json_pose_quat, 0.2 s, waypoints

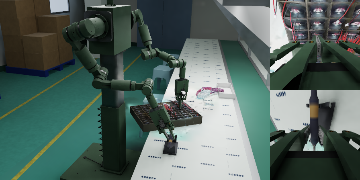R 539 -249 69, 40 18 -90, -90 -12 -42, 25. L 505 221 74, 0 0 -100, -78 -62 0, 1. Base. Camera 823 -1670 898, -32 88 -34, 94 34 0
{"right": {"position": [0.539, -0.249, 0.069], "rotation": [0.203, -0.741, 0.633, -0.097], "gripper": 0.025}, "left": {"position": [0.505, 0.221, 0.074], "rotation": [0.001, -0.900, 0.435, 0.001], "gripper": 0.001}, "base": [0.000, 0.000, 0.000]}

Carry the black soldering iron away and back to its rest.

{"right": {"position": [0.539, -0.249, 0.064], "gripper": 0.013}, "left": {"gripper": 0.000}}
